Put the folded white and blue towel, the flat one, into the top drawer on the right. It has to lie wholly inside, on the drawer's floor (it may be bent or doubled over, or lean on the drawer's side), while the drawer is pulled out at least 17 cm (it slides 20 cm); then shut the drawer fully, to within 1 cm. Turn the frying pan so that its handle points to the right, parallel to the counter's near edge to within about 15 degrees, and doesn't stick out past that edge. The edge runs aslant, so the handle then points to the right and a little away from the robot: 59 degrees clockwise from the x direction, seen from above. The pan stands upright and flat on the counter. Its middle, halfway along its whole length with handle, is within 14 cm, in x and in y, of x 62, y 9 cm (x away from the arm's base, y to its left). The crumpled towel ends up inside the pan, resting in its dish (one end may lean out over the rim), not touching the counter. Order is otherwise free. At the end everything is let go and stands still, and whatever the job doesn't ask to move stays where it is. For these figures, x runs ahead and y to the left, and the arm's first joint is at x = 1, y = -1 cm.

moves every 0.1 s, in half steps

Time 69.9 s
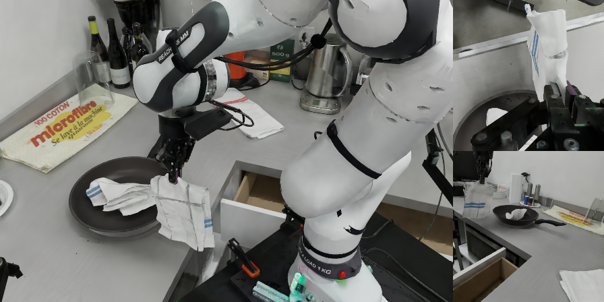C539 R471662423494598480448480417009e551534369

R582486557510494486490
R592486564510494486490
R577484551510496488490
R579484552510496488490
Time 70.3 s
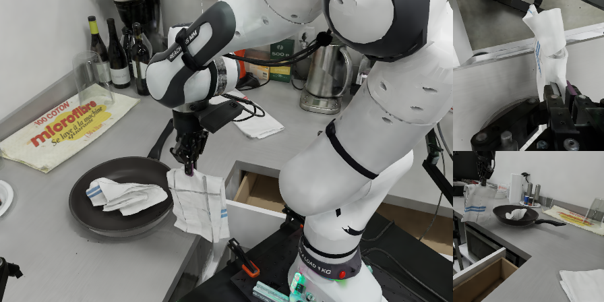C539 R480663431498599483450485415009e551534369

R582486555510494486490
R592486564510494486490
R577484551510496488490
R579486552510496488490
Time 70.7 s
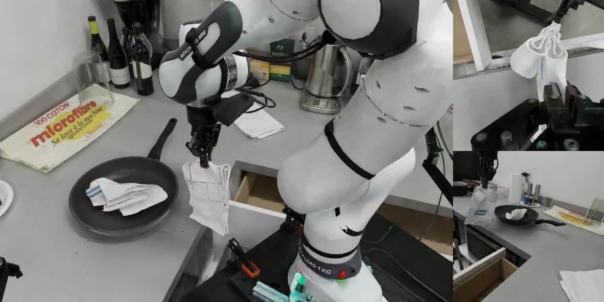C539 R489664439503599486452489413009e550534370

R582488557510496486490
R590490565511494484490
R574488552510496488490
R574492554510496488490
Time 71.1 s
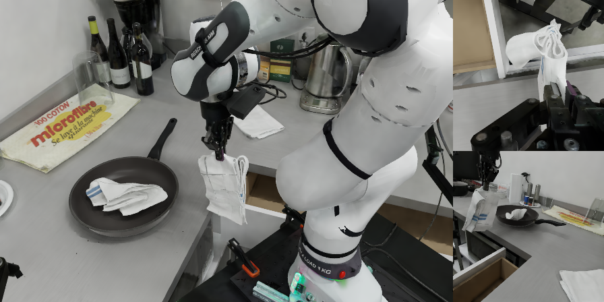C539 R499664447508599490454494411009e550534371

R575494559510496488490
R582496569512494487490
R566494558511496491490
R567494563511496491490
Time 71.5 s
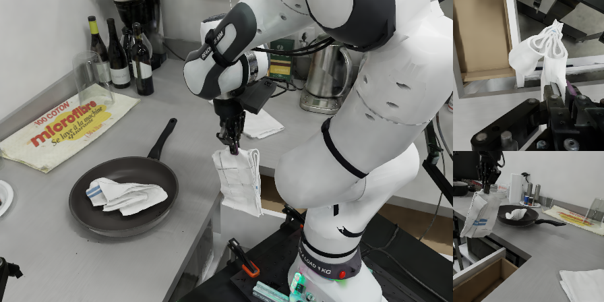C539 R508665454513599493457499410009e549534373

R570494568512496489490
R578494576512496489490
R563492564511496491490
R564494566511496491490
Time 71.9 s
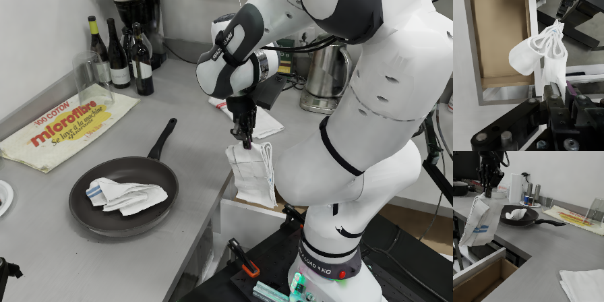C539 R517666462517598496460504408009e548533376

R567492571512496489490
R577492578512494487490
R564492566511496491491
R562492566509496490490
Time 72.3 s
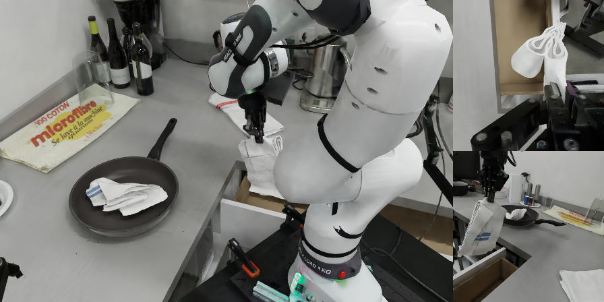C539 R525667470521598500463508407009e548533381

R561492563511496491491
R559490563511496491491
R556488558510498493490
R548488551509498492490
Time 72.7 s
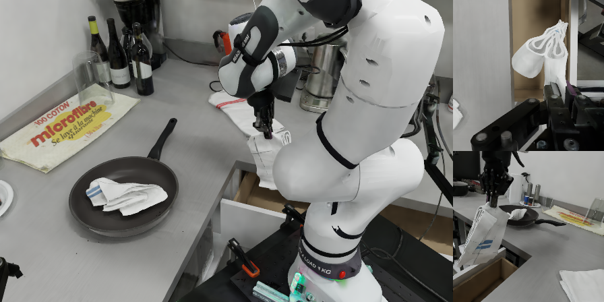C539 R532668476524597503466511407009e548533385

R543486546509500492490
R537486540508500494490
R533484537508500494491
R532484534508500494491
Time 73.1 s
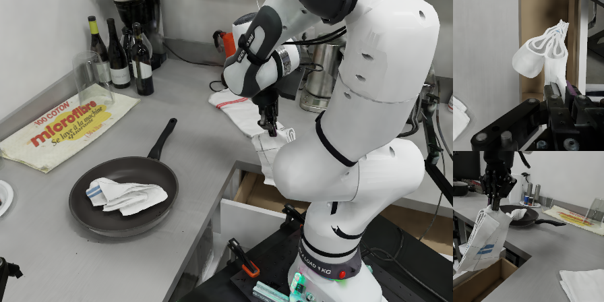C539 R535669480526597504467513406009e548534388

R532484532508500494491
R532484532508500494491
R531484530508500494491
R528482527507500496491
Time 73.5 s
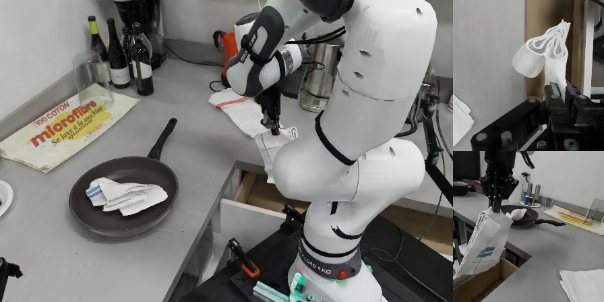C539 R537669482527596505468513406009e548534390

R523482523507502496491
R519480520507502496491
R520480518507502496491
R518480518507502496491
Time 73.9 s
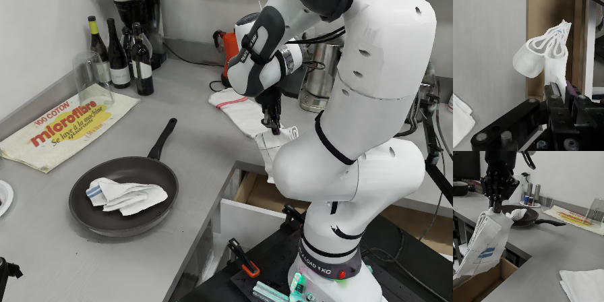C539 R538669482527596505468514406009e548534390

R518480518507502496491
R517482513507502498491
R510486507507502498491
R506490502
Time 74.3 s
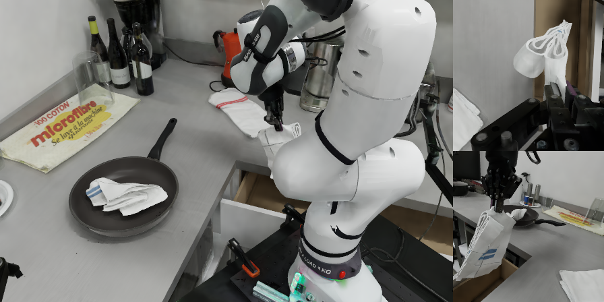C539 R540668485528596507468516407009e549534390

R503492497
R500496494
R500500492
R500502492
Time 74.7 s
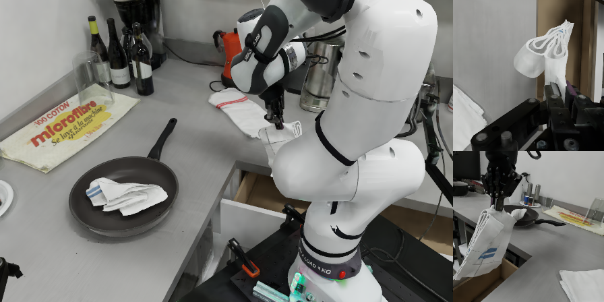C539 R540667485529595508468518407009e549534389

R498502493
R497502497
hold
hold
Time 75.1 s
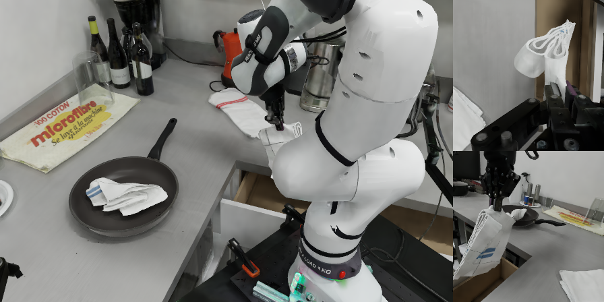C539 R540667484529595508468518407009e549534389

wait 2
R496530499502500499491
R497560497505500497491
R497558495
R498578493502502499491
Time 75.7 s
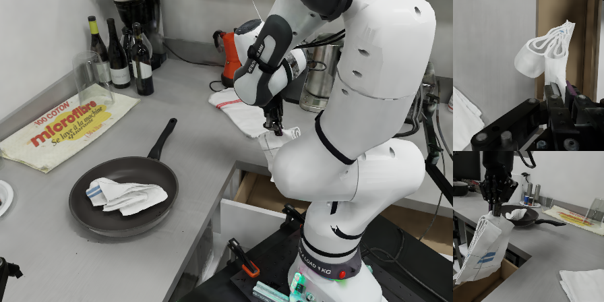C539 R540672483530595512469521407009e549534391

R499586498503502497491
R501600498505502495491
R498584499
R495586495504504499491
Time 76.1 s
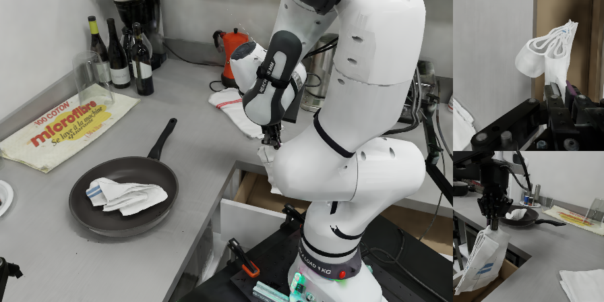C539 R539683481533593515470526408009e549536401

R496588493507504498491
R495596490509504496491
R498580493507504498491
R498584491507504498491
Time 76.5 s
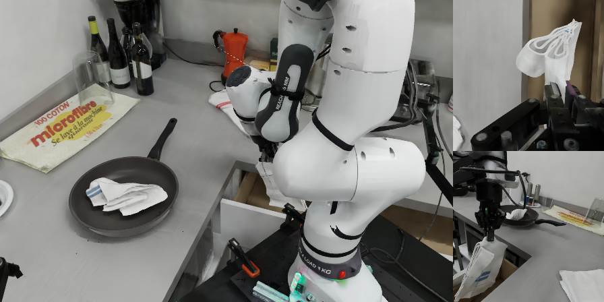C539 R539694478535591520470531410009e548539411

R495588495509504496491
R493598494512504495491
R494582498507504496491
R499586502508504494491
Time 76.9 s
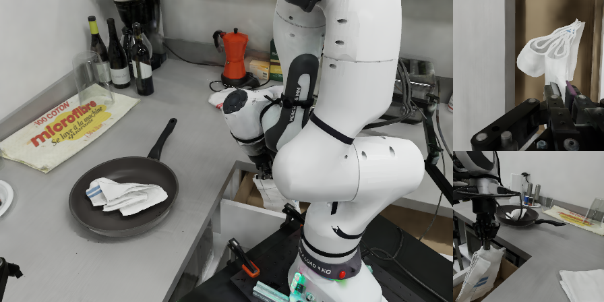C539 R536705474535590525470536412009e547544421

R504590507510504493491
R509586511511504491491
R514594525507504490491
R520596541505502491491
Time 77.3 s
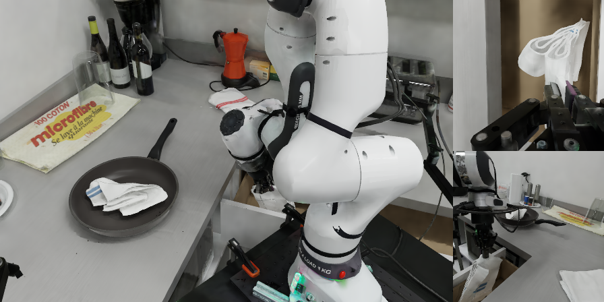C539 R536716472536589528470540413009e544552431

R525598557505502491491
R529602566502502492491
R534602572502502492491
R533602574502502494491
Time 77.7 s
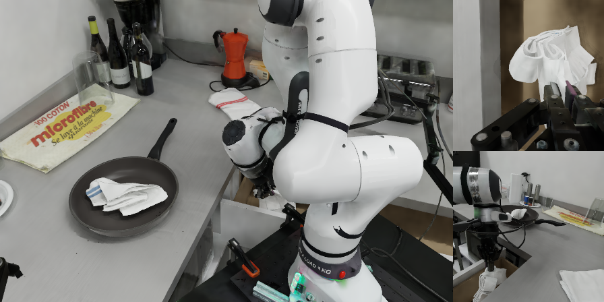C539 R538727479537588529470541414009e543561441

R531602565502502494491
R528598556502502494491
R522578540
R520572531
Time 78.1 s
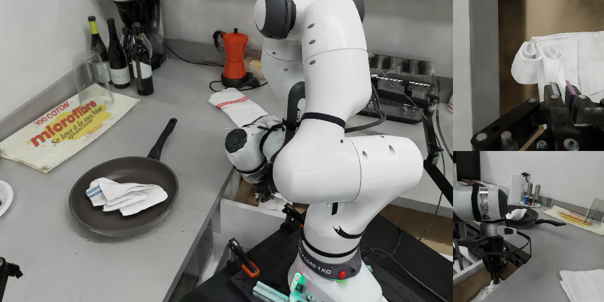C539 R540737485537588529470541414009e543571448

R520566524
R521562523
R522554519502502494491
R520548516502502494491
